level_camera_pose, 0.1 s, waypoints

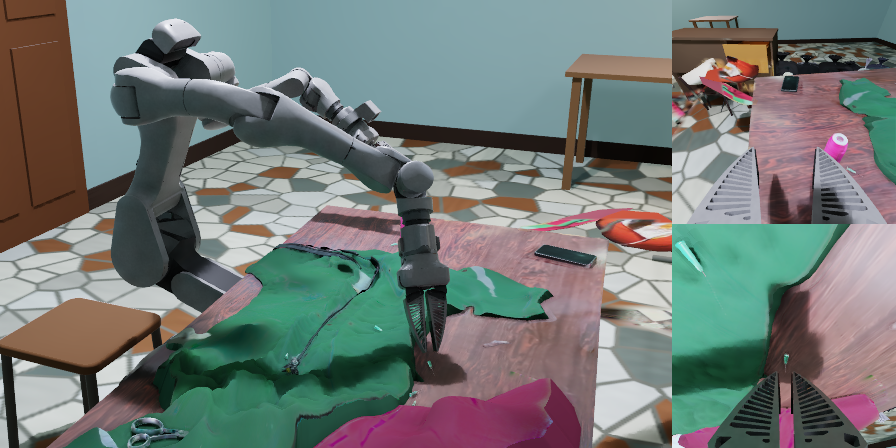R 184 762 1394, 8 83 -55, 99 1 16, 15. L 183 640 2211, 72 58 -38, -47 0 -88, 75. Camera 808, 0 34 94, 100 0 0
R546691598508583445599501516015 L546660803572558462453500412075

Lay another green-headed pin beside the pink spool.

R546692598508583445599500515016
